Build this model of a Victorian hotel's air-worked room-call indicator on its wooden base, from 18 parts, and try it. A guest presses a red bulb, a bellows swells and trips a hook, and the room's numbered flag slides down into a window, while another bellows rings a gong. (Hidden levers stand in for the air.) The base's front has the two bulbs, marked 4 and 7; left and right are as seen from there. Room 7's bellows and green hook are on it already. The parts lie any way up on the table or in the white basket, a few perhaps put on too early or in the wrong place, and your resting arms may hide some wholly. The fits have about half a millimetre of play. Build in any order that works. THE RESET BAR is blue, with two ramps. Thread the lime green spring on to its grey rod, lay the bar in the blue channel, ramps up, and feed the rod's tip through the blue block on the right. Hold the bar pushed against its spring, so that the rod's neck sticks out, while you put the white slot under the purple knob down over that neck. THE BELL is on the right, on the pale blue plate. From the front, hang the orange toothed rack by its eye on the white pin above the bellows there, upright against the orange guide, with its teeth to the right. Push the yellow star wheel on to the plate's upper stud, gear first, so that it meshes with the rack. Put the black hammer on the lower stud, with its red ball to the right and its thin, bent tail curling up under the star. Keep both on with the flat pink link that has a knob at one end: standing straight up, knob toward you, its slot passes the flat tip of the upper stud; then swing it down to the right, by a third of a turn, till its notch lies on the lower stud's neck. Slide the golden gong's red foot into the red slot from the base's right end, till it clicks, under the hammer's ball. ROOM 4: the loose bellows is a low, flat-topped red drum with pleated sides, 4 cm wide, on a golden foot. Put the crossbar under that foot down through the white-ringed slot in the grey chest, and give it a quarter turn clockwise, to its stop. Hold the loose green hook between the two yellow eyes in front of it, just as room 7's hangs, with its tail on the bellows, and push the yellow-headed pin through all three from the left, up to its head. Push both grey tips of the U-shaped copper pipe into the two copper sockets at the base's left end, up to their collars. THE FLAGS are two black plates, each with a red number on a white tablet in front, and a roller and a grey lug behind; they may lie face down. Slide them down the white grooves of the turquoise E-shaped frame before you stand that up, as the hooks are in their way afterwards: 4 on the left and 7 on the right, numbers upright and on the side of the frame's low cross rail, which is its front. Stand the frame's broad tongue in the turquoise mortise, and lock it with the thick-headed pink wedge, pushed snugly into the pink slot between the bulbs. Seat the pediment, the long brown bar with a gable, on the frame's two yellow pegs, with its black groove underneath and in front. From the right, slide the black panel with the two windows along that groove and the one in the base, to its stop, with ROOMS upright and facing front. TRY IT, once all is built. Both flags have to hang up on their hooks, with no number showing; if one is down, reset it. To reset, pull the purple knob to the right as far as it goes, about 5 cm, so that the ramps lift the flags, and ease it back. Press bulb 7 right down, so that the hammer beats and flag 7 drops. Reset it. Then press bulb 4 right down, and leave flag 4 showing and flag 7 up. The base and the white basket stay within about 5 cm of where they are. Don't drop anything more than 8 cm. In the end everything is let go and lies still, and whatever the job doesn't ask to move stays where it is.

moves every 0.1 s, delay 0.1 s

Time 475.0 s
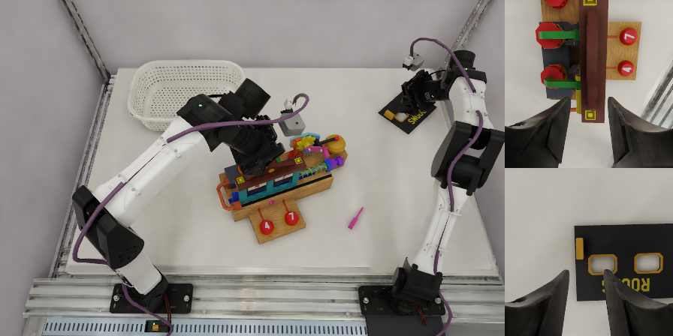C559 R611723439455572553575498566039 L503680363550584521535503406041

R490509499499498502500
R490507497498498503500 L501504499
R491507496498498503500 L501503500
R491508494497498503500 L501503500
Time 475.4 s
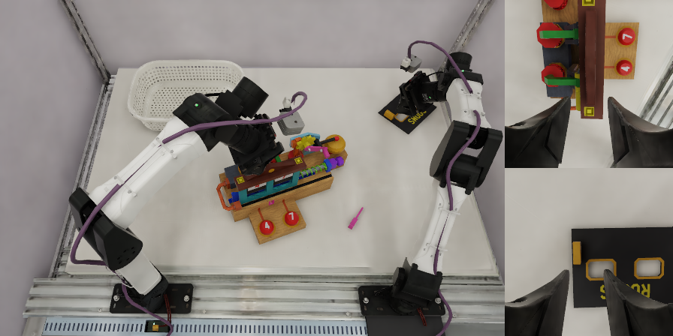C559 R611723440455571554575497566039 L502679362551584521535503406041

R491508494497498503500 L501503500
R491508494497498503500 L501503500
R492508494497499503500 L501503501
R494507495497499502500 L500503501
R497504497 L500503501
